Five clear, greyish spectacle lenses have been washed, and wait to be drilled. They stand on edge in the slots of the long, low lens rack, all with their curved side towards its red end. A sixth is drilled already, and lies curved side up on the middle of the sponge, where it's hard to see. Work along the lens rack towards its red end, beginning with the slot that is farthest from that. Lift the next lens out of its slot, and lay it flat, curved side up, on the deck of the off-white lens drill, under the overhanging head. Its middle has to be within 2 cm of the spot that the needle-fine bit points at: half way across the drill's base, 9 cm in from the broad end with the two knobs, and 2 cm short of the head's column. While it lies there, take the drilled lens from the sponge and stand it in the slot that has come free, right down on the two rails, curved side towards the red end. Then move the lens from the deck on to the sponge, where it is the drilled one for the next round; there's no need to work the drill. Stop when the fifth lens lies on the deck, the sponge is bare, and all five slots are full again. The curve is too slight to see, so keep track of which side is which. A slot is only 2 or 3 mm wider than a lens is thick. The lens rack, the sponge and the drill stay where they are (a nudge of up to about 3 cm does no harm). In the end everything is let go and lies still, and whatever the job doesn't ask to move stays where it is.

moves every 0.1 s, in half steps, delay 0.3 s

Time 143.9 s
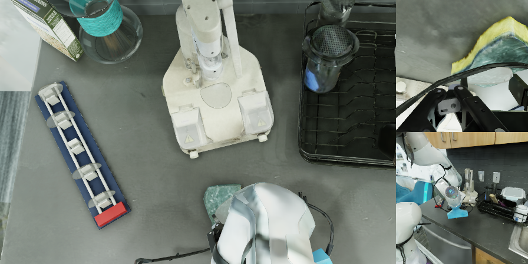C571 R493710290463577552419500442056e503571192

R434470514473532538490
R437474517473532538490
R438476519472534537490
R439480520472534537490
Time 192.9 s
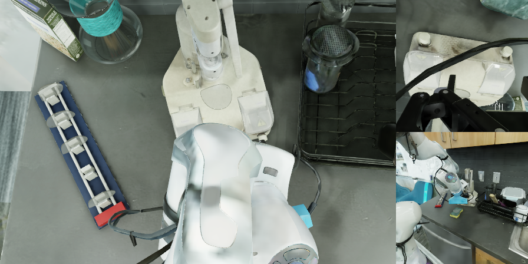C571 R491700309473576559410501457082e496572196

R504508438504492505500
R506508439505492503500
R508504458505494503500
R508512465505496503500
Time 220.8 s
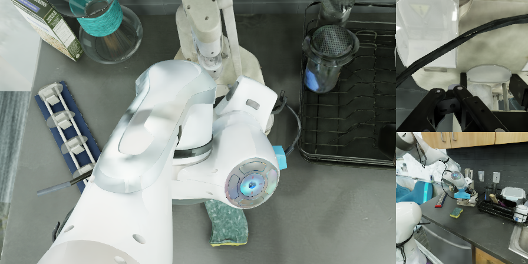C571 R489702342483574565403500474056e473586217

R502480494500500500460
R505462470500498500490
R509446449500496500490
R505450422499490502490
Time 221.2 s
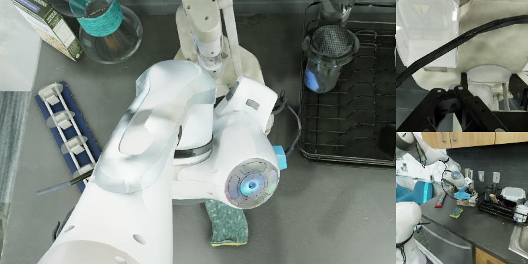C571 R489702342483574565403500474056e473585216

R501456403500484504490
R496468395500480504490
R496478391500480504490
R494484391501480503490
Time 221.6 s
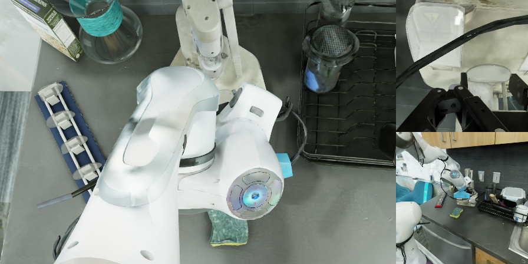C571 R492698335483575564404502473056e478581211

R491486399502480504490
R490488401502480504490
R491490404504482505490
R492488419504486505490
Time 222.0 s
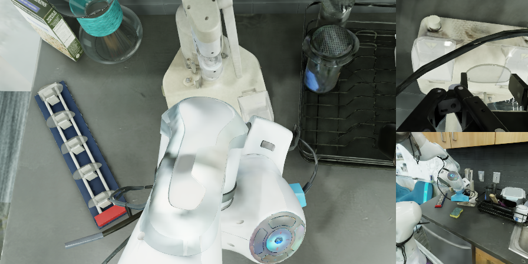C571 R493699319478576561407501464056e488575202

R492488419504486505490
R495488419504486505490
R497484441505488503490
R500488441507488504490
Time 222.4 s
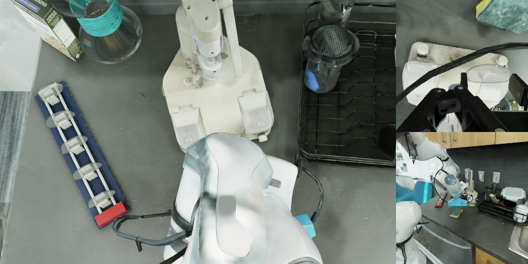C571 R492702305472576558410501456056e498572195

R503490443507488504490
R505488458507492504490
R505496466507494504490
R505502474507494504490e516498475
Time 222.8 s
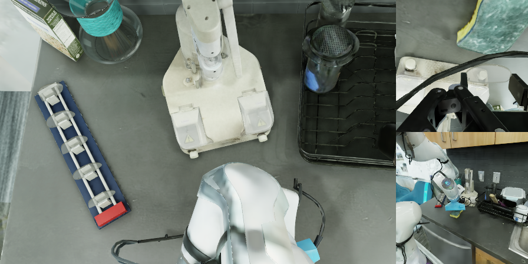C571 R491704294468577556413500450056e505571189

R503500485507496504490
R502506497507496504490
R503508507506498502490
R501512513
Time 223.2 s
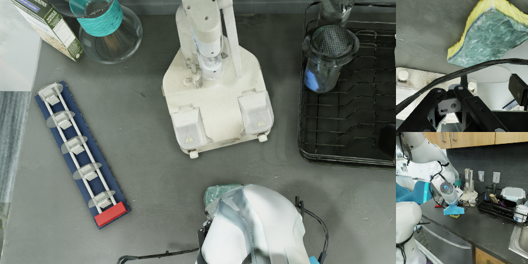C571 R492708287465576555415499447056e509571186

R505512515
R506516516
R508518517
R510518518
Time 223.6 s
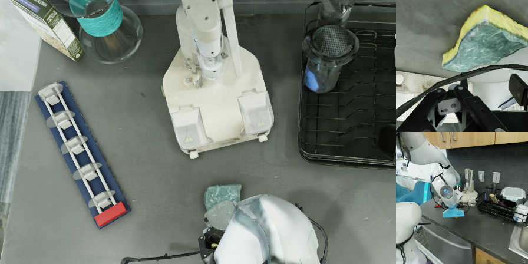C571 R491709286463574556416499446056e508571187

R511514519
R512512522
R514512523
R513506525
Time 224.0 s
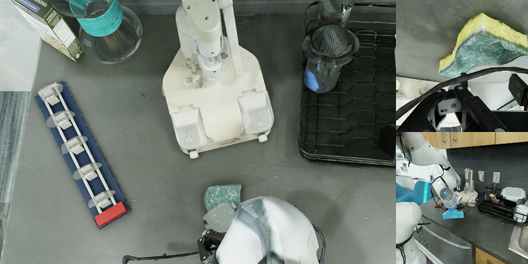C571 R490712285463575555416499446056e505571189

R514502526
R514498526
R513496528
R513494528
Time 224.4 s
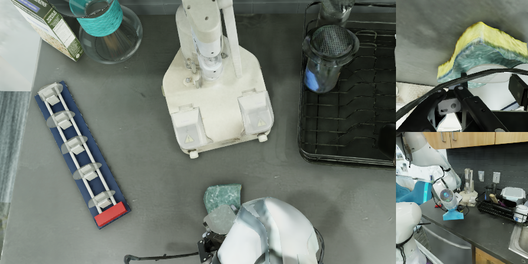C571 R490714285463575555416499445056e503571191

R513494528
R511496524
R505500515
R498502506
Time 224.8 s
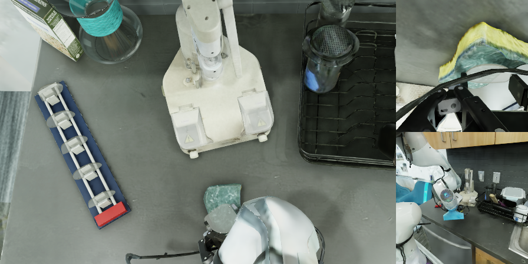C571 R491714286463574556416499446056e503571192

R497502501
hold
hold
hold
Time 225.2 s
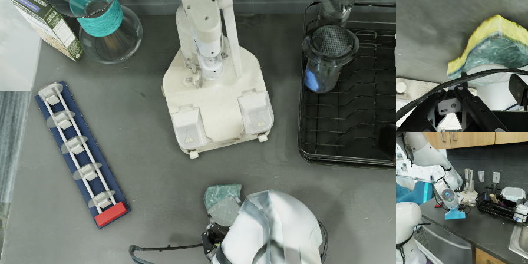C571 R492714288464575556416501446056e501572193

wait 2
R498496499
R498496499
R498496499
R498496499
R498496499
R498496499
R498496499
R498496499
R498496499
R498496499
R498496499499500502526
R499498497499500502526
R499498497499500502526
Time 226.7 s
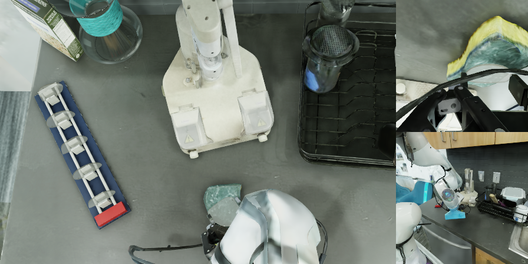C571 R492714288465575556416501446056e501572193

R500500496500500500520
R500486496500498500512
R500474496498498499505
R496452495494502506505
